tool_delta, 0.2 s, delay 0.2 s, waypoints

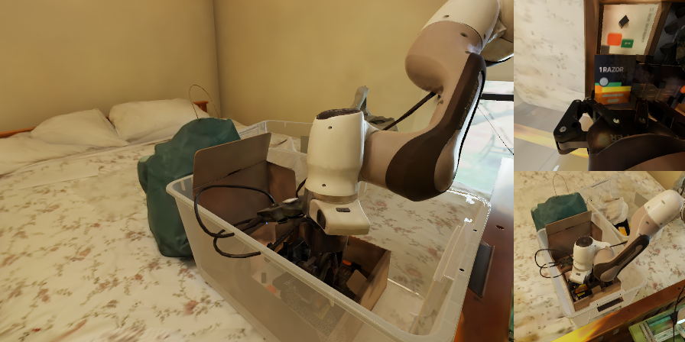R 114 419 326, -6 97 -22, 66 20 73, 76. Camera 441, 0 42 91, 100 1 0

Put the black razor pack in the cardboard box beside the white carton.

R501499505503503499506
